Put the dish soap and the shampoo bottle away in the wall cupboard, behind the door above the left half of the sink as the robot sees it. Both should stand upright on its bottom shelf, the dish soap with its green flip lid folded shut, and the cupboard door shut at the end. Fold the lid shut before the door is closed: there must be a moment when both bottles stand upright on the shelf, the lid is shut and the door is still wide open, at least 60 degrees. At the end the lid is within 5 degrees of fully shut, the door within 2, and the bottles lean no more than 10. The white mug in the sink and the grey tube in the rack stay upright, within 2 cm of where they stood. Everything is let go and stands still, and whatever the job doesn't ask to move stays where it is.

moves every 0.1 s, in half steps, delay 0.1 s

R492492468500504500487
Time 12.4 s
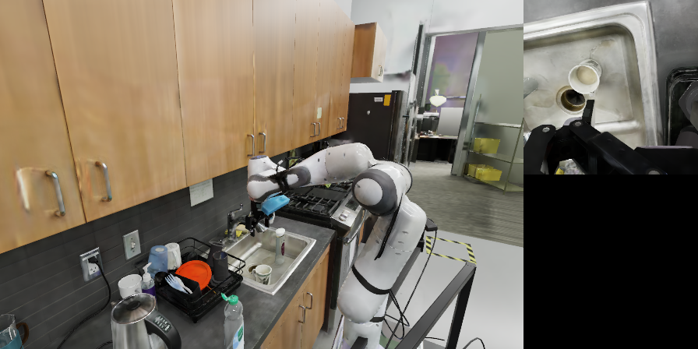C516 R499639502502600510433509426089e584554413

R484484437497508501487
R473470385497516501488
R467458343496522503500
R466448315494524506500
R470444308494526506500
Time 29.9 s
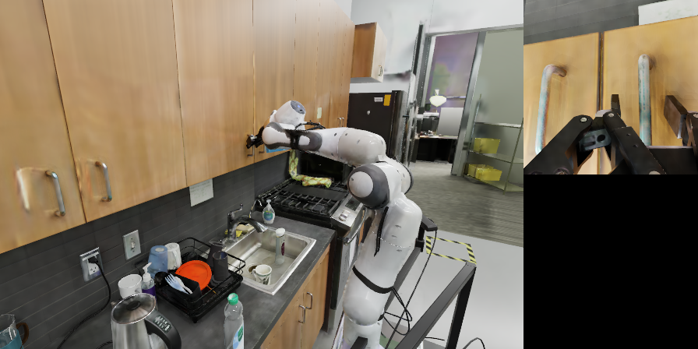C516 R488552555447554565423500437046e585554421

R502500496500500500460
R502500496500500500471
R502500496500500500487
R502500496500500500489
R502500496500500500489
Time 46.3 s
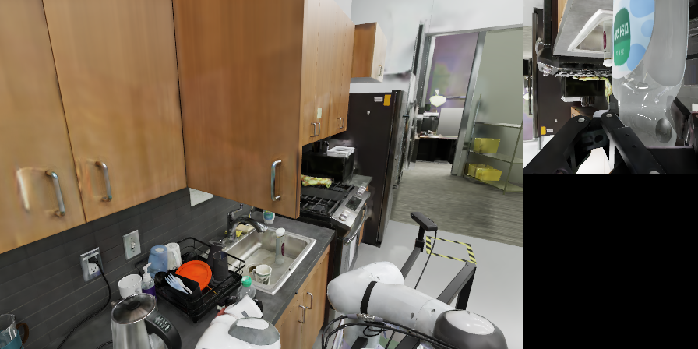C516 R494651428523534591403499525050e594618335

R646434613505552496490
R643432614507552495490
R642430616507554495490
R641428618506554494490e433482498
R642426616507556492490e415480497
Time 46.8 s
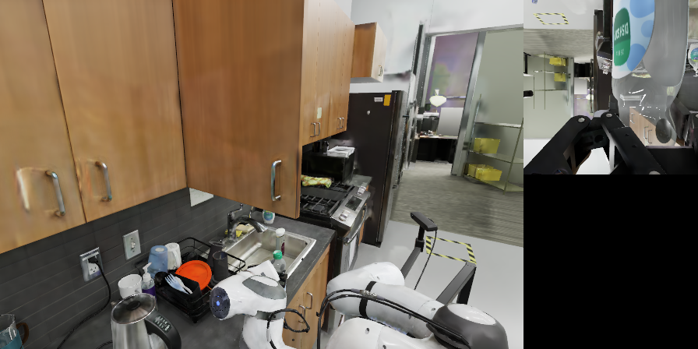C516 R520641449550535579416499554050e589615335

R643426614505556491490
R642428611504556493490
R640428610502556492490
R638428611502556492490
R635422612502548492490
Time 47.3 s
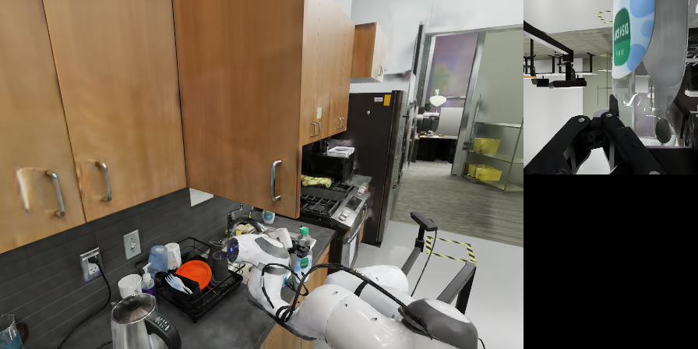C516 R546629470574535557439499579050e571612336

R633416611502540492490
R622402607500522491490
R607390604499506493490
R566382597497476494490e492440527
R528380590496454495490e542438511
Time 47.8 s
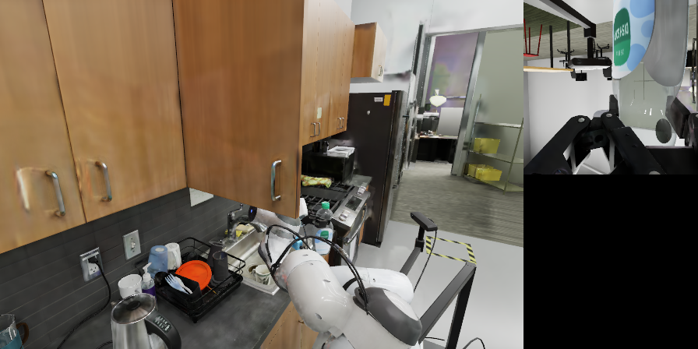C516 R568609490581532549448498586050e552608342

R497388585496436495490
R479396580495430497490
R470404580495426497490
R467408582493426496490
R454406589493426496490
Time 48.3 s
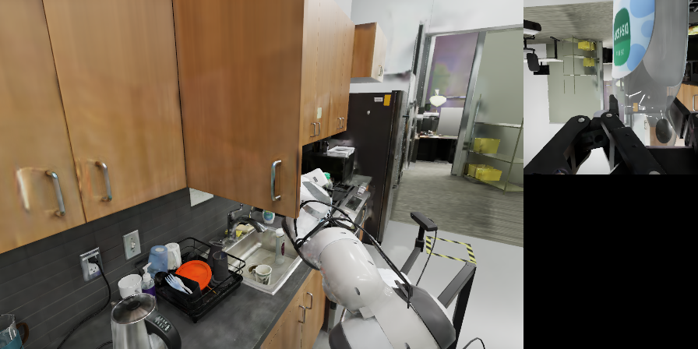C516 R566584503550529581415497553050e563600342

R441404596491428495490
R415398602491432495490
R393392606491434495490
R369396607491442495490
R353402607489446494490
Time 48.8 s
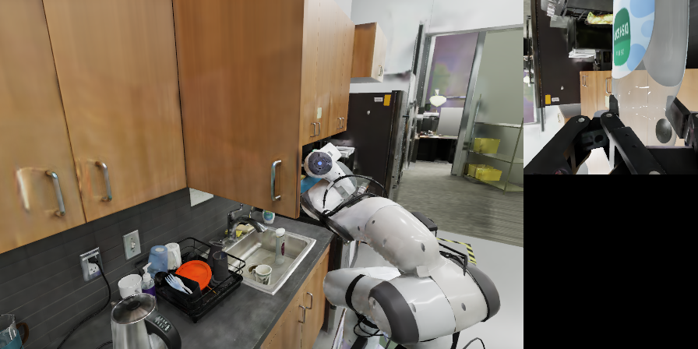C516 R553561514509527596400498510050e582585350

R342410603489454494490
R334414601489456494490
R328416598490460497490
R327416597490460497490
R336424593492464498490
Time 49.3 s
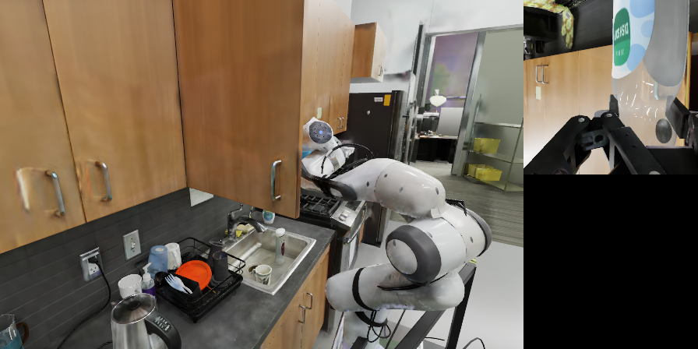C516 R526542524481528594402500480050e592568370

R347434590493466496490
R373454579493474496490
R396470571493480496490
R427492556493488496490
R448506545493494496490
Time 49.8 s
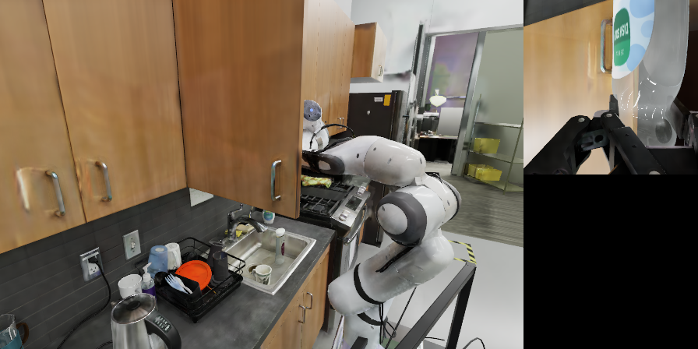C516 R508529532465528589407500464050e592559387

R464516537491498495490
R469520531491498495490
R472524530490500497490
R472526530490500497490
R472524530493500496490
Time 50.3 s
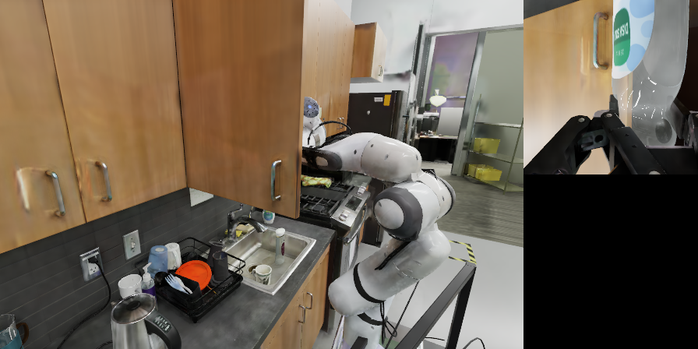C516 R506529533465530589407500463050e591558391

R478518524
R486512517
R494504506
hold
R504498493
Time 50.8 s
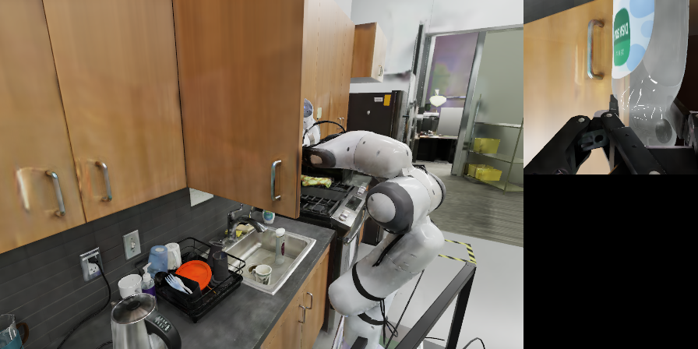C516 R502531537465532588407501463050e589556394

R505498491
R507500492
R506502494
R506502494
R507502495
R507502495
R507502495
R506504497
R504506497
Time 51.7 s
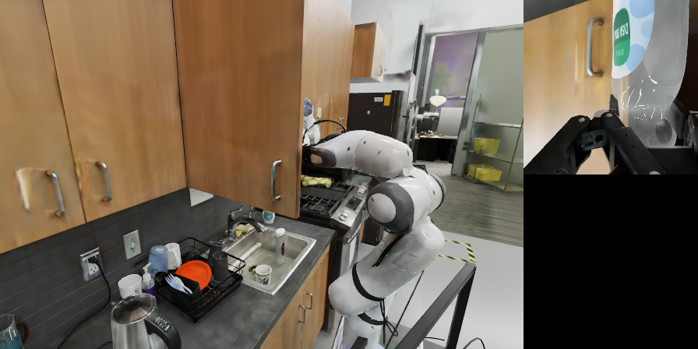C516 R503530536465532588407501463050e589556394

R503506499
R503506499
hold
hold
hold
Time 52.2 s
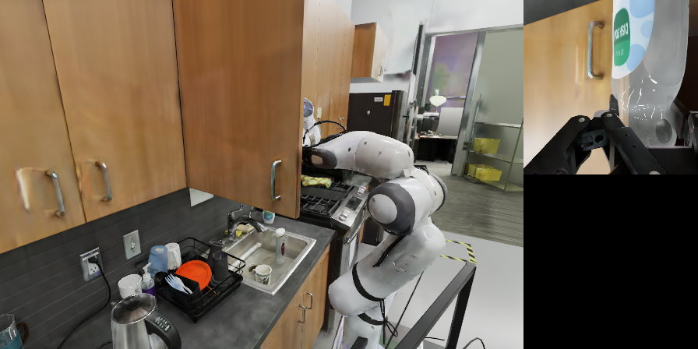C516 R503532536465533588407501463050e590557394

hold
R501496503
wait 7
R469492515500494500490
R439484528500488500490
R395474547500478500490
R357466566498470499490
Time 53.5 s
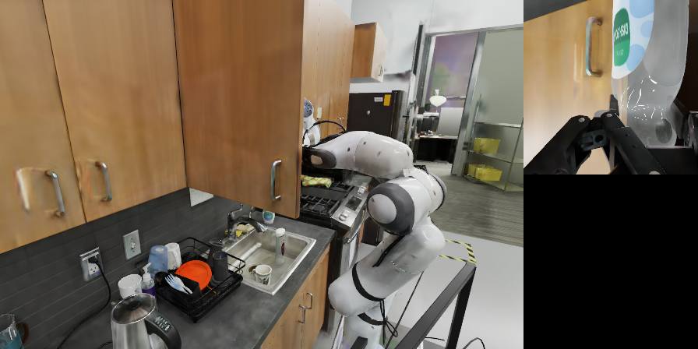C516 R500530537463531588408501461050e587556397

R334468579498464499490
R328472586498464499490
R332482586498466499490
R338490580500466500490
R348494570500468500490
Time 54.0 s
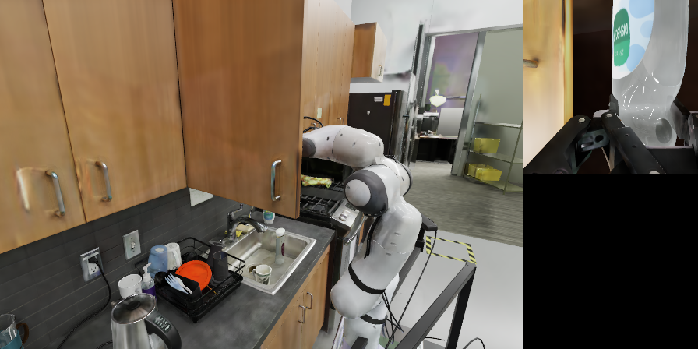C516 R475528548448532579416499445050e578554415

R359496562503470499490
R392506544503478499490
R421516528503484499490
R448520513503488499490
R464520503501490498490
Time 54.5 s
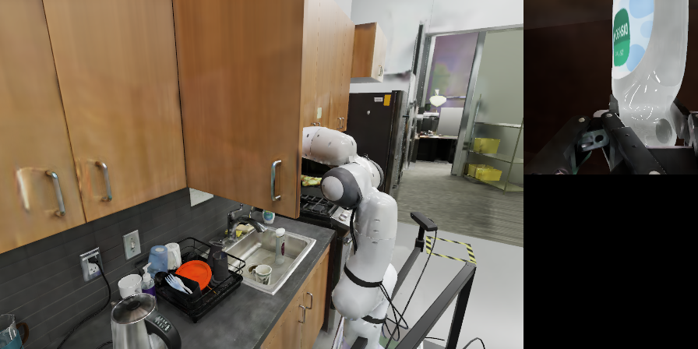C516 R460531557441532574422500437050e568556428

R471514498501490498490
R473510495500492500490
R475510496500492500490
R475510496500492500490
R475510496500492500490
R475510496500492500490
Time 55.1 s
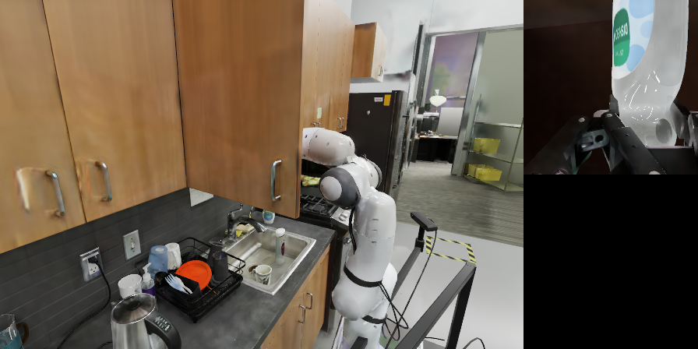C516 R459531557440532573423500437050e567556428

R477508497501492498490
R484508500
R490506501
R494506503
R494506503
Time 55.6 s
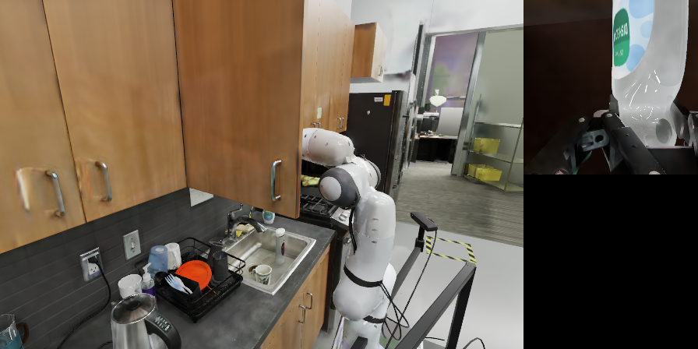C516 R457532556438531572425501434050e566556429

R494506503
R496506503
R496506503
R499506502
R500506500
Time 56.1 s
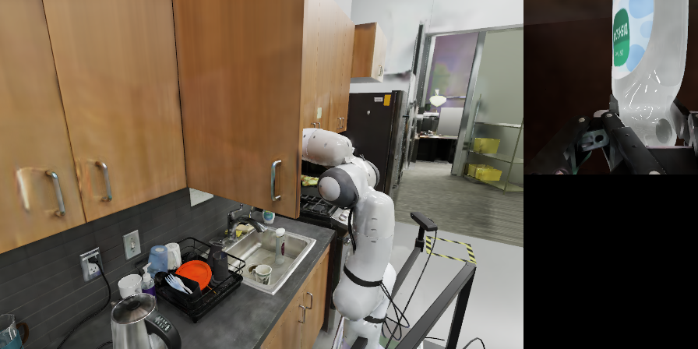C516 R456532556437531572425500434050e566556429

R503506499
R503506499
R503506499
R503506499
R503506499
R503506499
R503506499
R503506499498500499539
R503506499498502499539
R503506499498502499539
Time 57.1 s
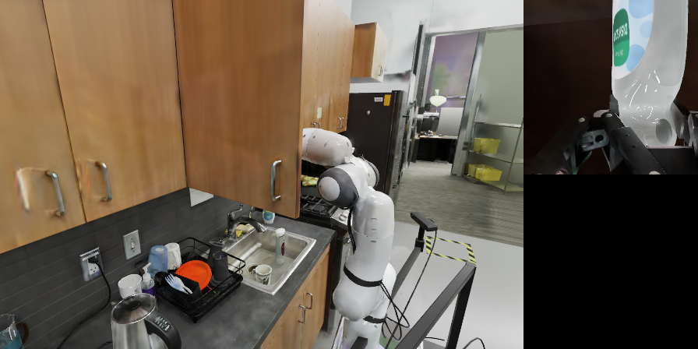C516 R456533556438533571425500434057e566557429

R503496499502502501531
R504480497504502505518
R506474497504502505505
R506476497504502505500
R506480497
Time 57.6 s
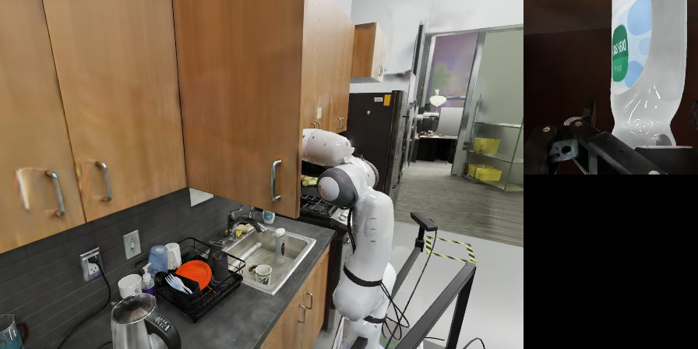C516 R456534557438534571425500434088e566557429

R505486496
R504492497
R503496499
hold
hold
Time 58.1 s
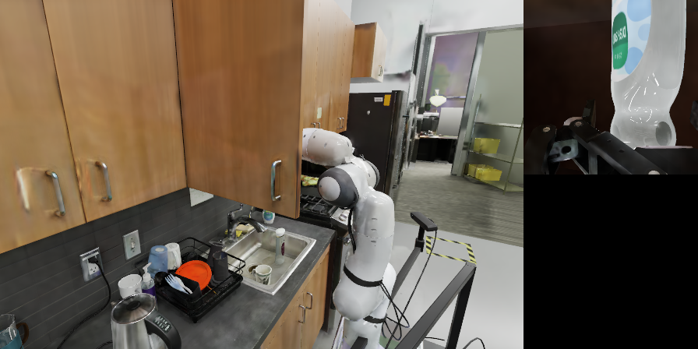C516 R456532556438532571425500434088e566556429

R521502477
R541500454
R571500420
R594506394
R615538394498498499500
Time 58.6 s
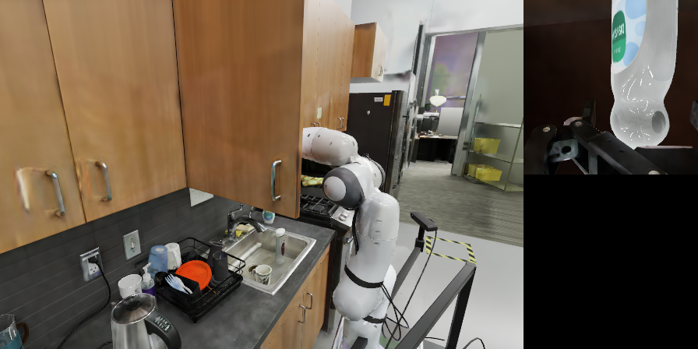C516 R462529550438531572425500434088e572555423

R628570403497496496500
R624618447496494495500
R617652486494492494500
R602672512493488496500
R589678525493488496500
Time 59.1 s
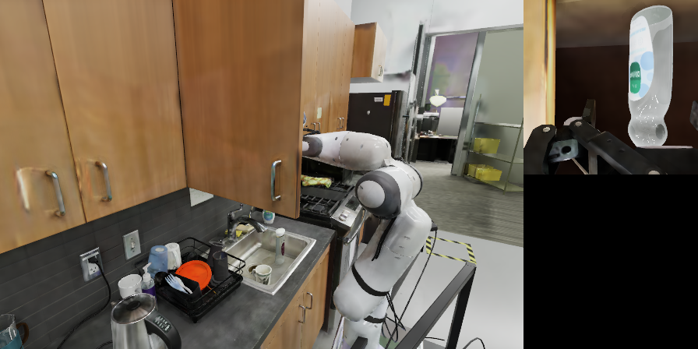C516 R483545542438534571425501434088e588554410

R581674526493486496500
R579666522495486497500
R576660519494484499500
R575658518494484499500
R573658517494484499500
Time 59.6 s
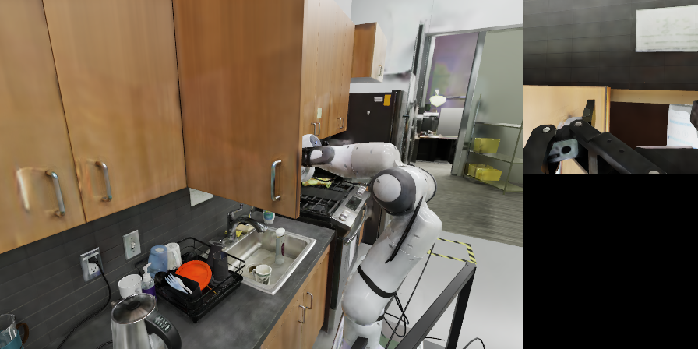C516 R500576552437540567428502431088e601557415

R568658517494482499500
R563660518493482501500
R557660520495482502500
R552660521494480503500
R547660523494480503500
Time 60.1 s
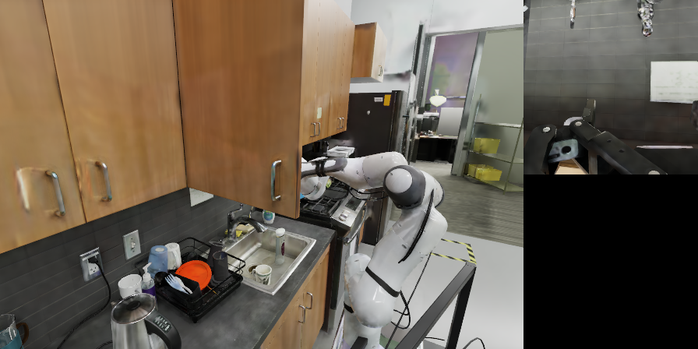C516 R516607560436546562432503427088e614563427

R540658526495480502500
R537656529496480503500
R531656531497480501500
R529658534499478502500
R526656539498478504500
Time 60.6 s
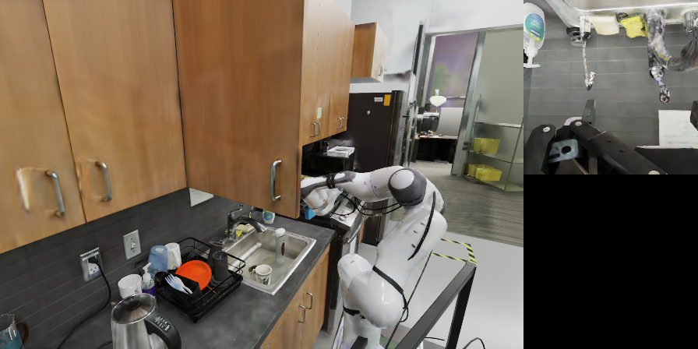C516 R529638567434552554437502422088e625574441

R526654548498480504500
R524656552498480504500
R523656554498478504500
R518646551498480504500
R514634549500482504500
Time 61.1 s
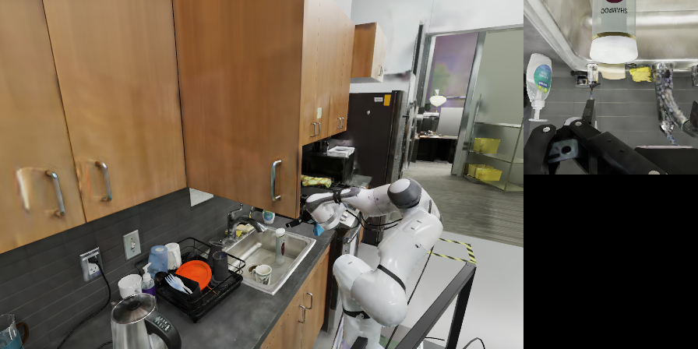C516 R540667575432557547444501417088e633589454

R505606541502484505500
R497582535503486504500e507570549
R488548523503488504500e501546537
R481526515503490504500
R477512508503492504500
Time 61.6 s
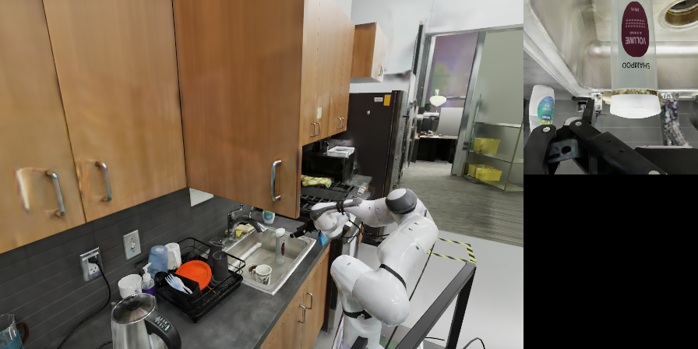C516 R544682581430557543447500415088e636599461

R479508505503494504500
R480510503503494504500
R480510503503494504500
R482510504503496504500
R488510505
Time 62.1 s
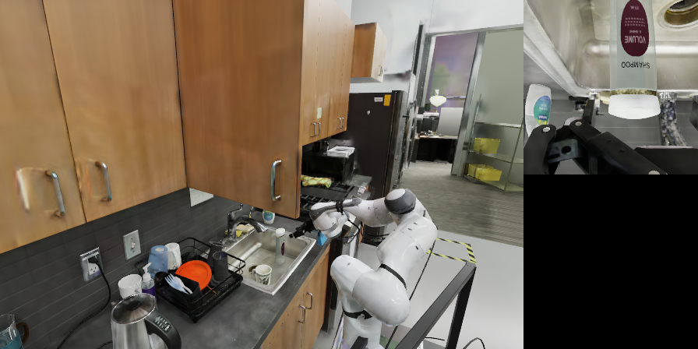C516 R542682581429557542449500414088e635600462

R494506503
hold
hold
hold
hold
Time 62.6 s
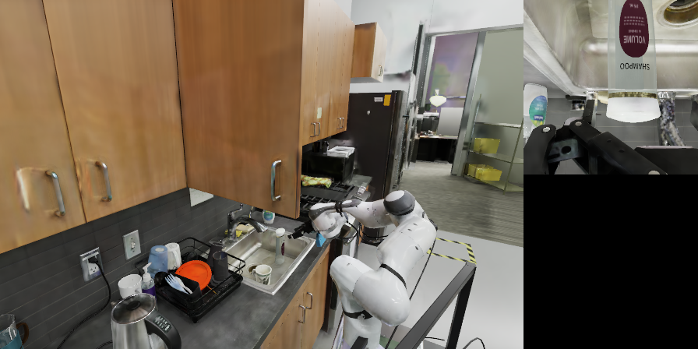C516 R541683581428555542450500413088e635602464

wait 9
R502500496
R502500496
R477520508
R454540523
R430558537
R413572551
R419564556
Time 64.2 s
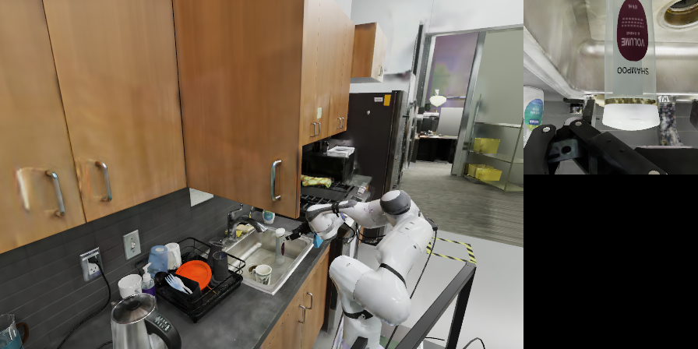C516 R534688583429557542450501413088e631604468

R432554554
R461538543
R482524533
R496514525
R500510521
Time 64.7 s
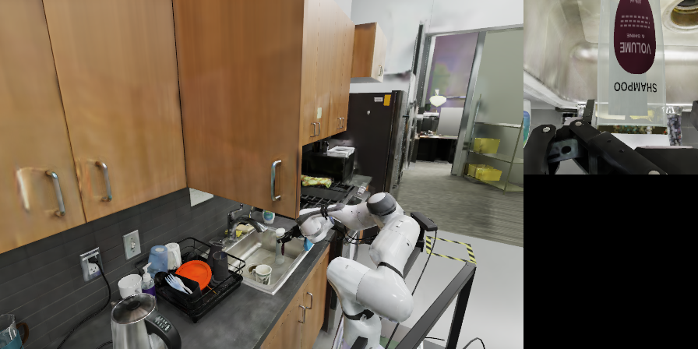C516 R526693587429556542450501413088e625609476

R498510517
R494510515
R493510512
R493510510
R494506506
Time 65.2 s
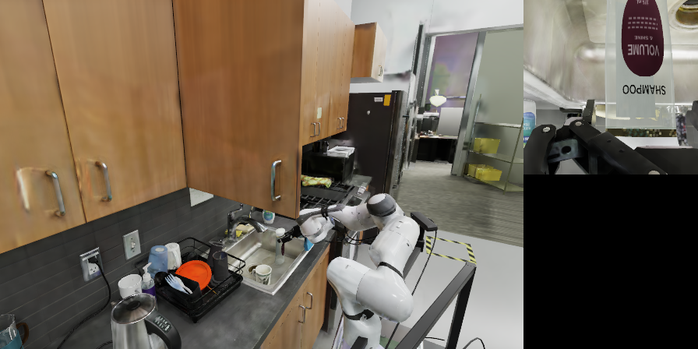C516 R527694589428556542449500414088e625610477

R495502504
hold
hold
R502498496
R502498496
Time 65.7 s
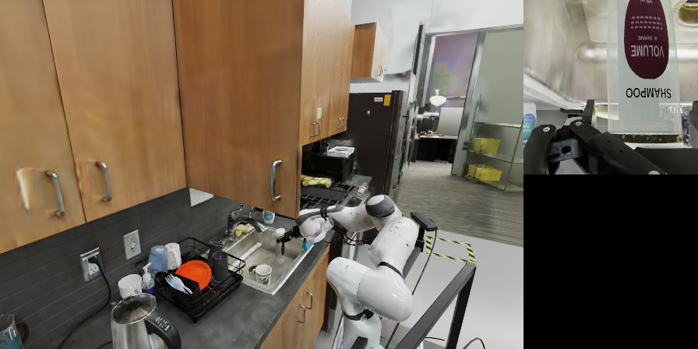C516 R526695590428555542449500414088e625612478

R503498495
R503500495
R503500495
R505500496
R504498497
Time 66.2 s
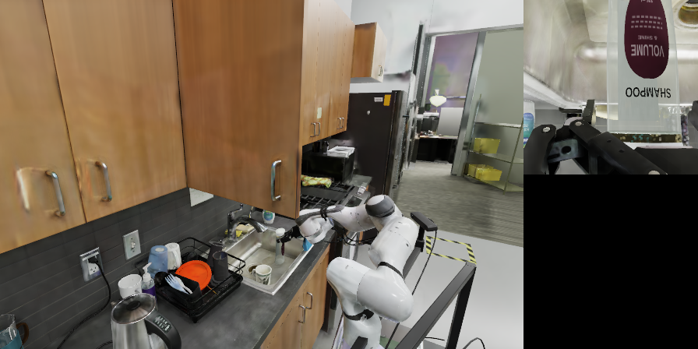C516 R526695590428555542450500414088e625612478

R504498497498500499460
R504498497500500500460
R504498497500500500460
R504498497500500500460
R502500496498500499460
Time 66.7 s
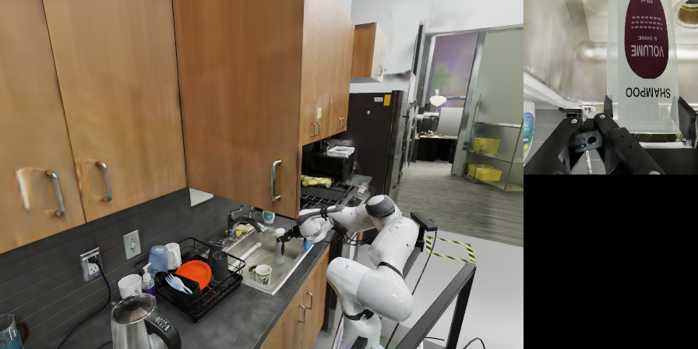C516 R526695590428555542450500414059e625611477

R502500496500500500460
R502500496500500500460
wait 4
R504468497
R505436498
R505396498
R503360499
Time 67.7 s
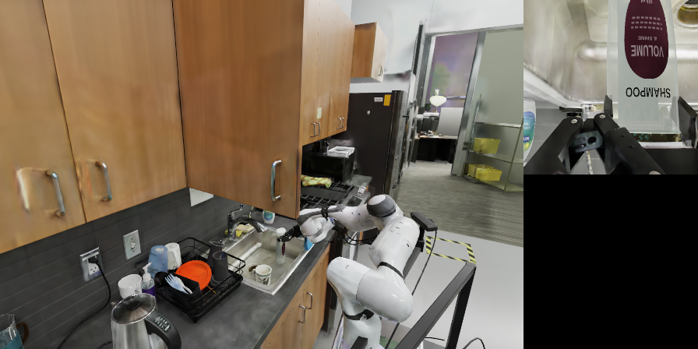C516 R527691590428555542450501413059e625608475

R492334489498500499490
R485324478
R469318460496498498490
R459316446494496499490
R452316438494496499490
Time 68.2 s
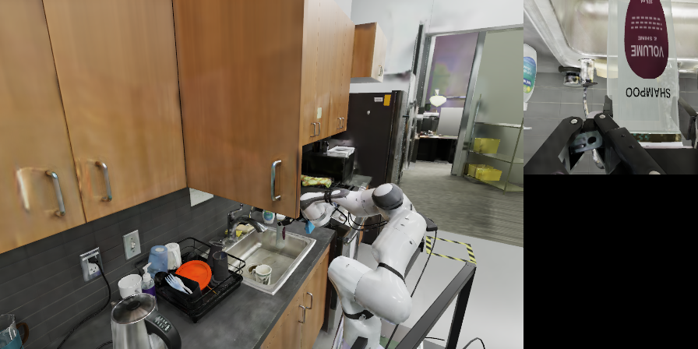C516 R525661587426555540453502412059e625593466

R451318435496496500490e473398419
R449320434e471408418
R448322436497500501490
R445324434
R443326433497502501490
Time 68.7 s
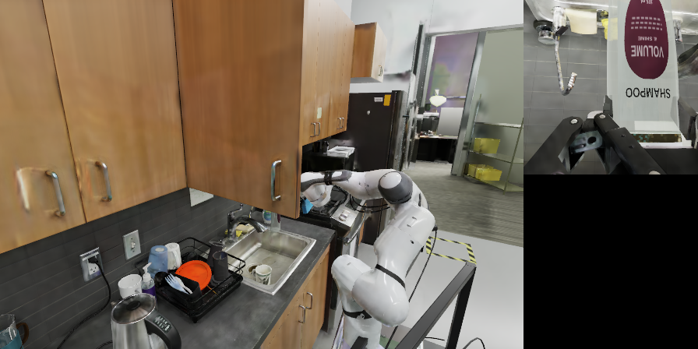C516 R516629573425555536458502409059e622577451

R440326431
R438326430496504503490
R433326430496506503490
R433326430497508505490
R429322430497508505490
